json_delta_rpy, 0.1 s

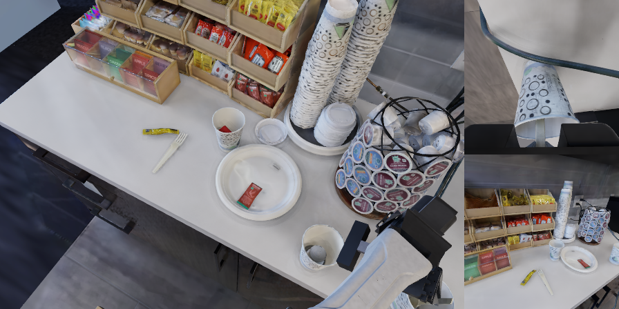R 411 -278 139, 5 -48 -87, 100 -4 8, 9. Camera 150 -8 769, 46 28 -85, 51 -86 0

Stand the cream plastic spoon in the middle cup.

{"arm": {"grip": 0.04}}
